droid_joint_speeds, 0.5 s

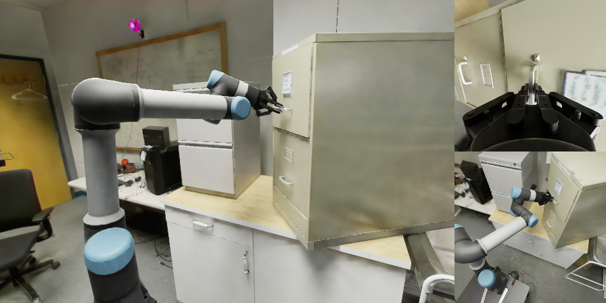R joints -203 -84 90 -159 -113 -78, 639 -234 540, 59 -68 -43, 28 -32 90, 12. Camera -253 -555 592, 81 53 -24, 54 -84 -5

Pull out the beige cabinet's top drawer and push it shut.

[-0.01, 0.02, -0.02, 0.00, 0.01, 0.00, 1.00]
